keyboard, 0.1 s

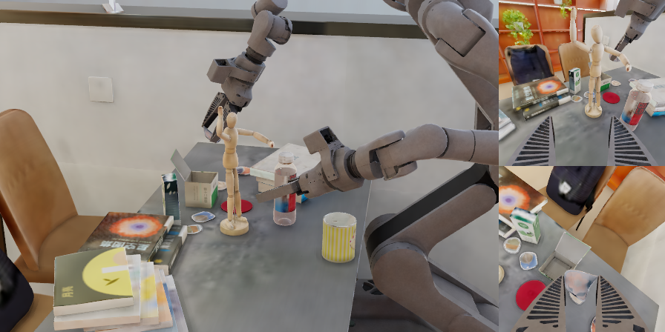R -105 650 1850, -48 87 9, -36 -30 88, 58. L 63 660 1472, -63 50 59, 68 -1 73, 99. Camera 845, 0 38 93, 100 0 0

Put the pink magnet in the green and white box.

R> a2 f2 s4 k2 e3 j2 x10
